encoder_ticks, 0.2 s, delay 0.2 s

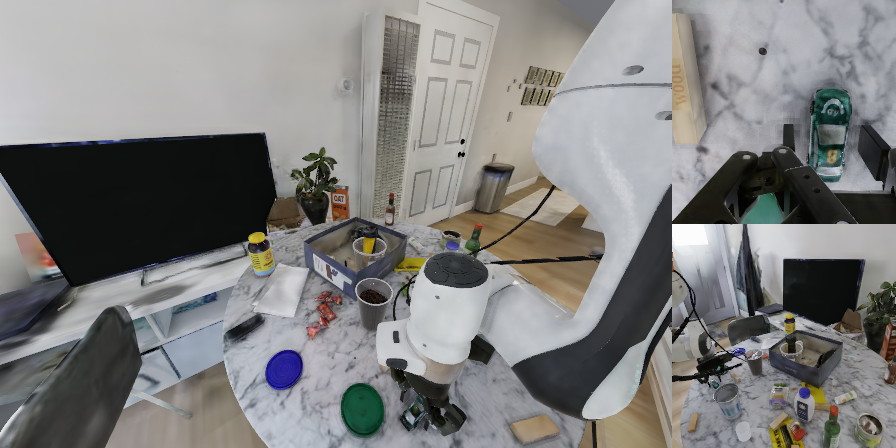R joints 23 32 9 -136 -25 169 -27, 381 284 15, 0 1 -100, -99 15 0, 51. Camera 330 533 530, 65 -61 -44, -69 -72 -3
2306,2417,2151,495,1763,3973,1737,51

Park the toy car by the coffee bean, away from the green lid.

2305,2414,2153,492,1764,3972,1737,10
